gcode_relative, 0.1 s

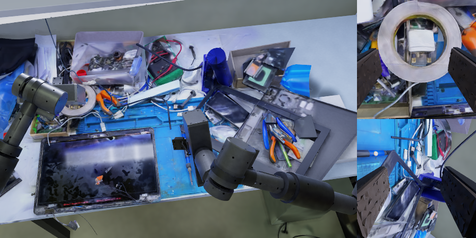R 442 -26 158, 76 3 -65, 64 8 76, 47. L 627 311 83, 46 -5 -89, -10 -100 0, 65. Camera 39 61 912, 50 -7 -86, -14 -99 0

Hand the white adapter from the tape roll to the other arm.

T1 G91 G1 X-4.5 Y7.1 Z2.1 A0.7 B-1.0 C0.9 S46.0
T2 G91 G1 X0.0 Y0.0 Z0.0 A0.0 B0.0 C0.0 S65.6
